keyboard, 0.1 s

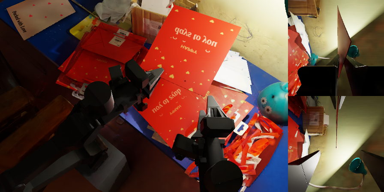R 152 567 225, 2 2 100, 0 -100 2, 84. L 41 573 324, 79 1 62, 0 -100 1, 7. Camera 875, 0 91 41, 100 0 0

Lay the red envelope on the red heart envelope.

R> a1 s1 x1 L> x7
